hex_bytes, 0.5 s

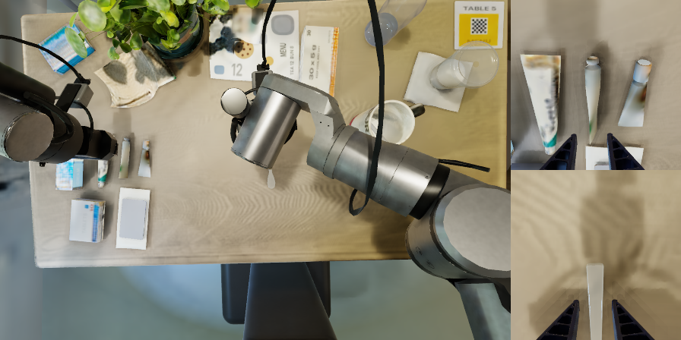R 13 681 72, -1 99 14, 100 0 8, 28. L -337 616 10, 0 100 -8, 100 -1 -6, 25. Camera 699, -2 100 -5, 100 2 0

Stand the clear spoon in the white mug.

7FA80384C800800800BAF800800800800800800BF8
